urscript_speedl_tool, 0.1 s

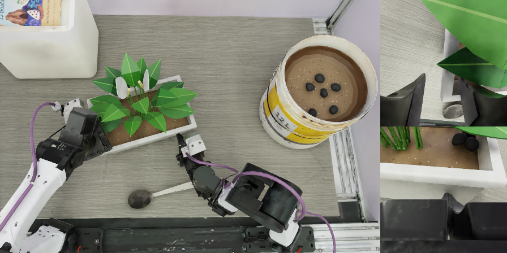R 9 986 294, -41 8 91, 91 1 41, 0. L -218 951 253, 1 88 47, 91 -20 36, 44. Camera 1054, 4 95 31, 100 -4 0

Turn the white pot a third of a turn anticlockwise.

speedl(in_tool([-0.005, -0.002, -0.007, 0.01, -0.01, -0.02]), a=5) # right
rq_move(255) # right
speedl(in_tool([0.000, 0.000, 0.000, 0.01, 0.01, 0.02]), a=5) # left
rq_move(128) # left
